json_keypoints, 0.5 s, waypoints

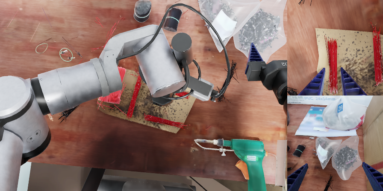R 436 -223 226, 80 12 -59, 15 -99 0, 103. L 348 -31 21, -7 -26 -96, -97 26 0, 31. Camera 237 55 867, 10 -2 -99, 11 -99 3
{"right": {"points": [340.3, -238.0, 297.1, 426.9, -162.3, 226.4, 445.6, -284.3, 226.5]}, "left": {"points": [356.2, -0.6, 136.7, 323.8, -24.7, 20.8, 372.8, -38.0, 21.0]}}

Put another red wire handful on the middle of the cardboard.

{"left": {"points": [355.6, 0.0, 133.7, 338.0, -28.0, 17.9, 357.3, -33.2, 17.9]}}
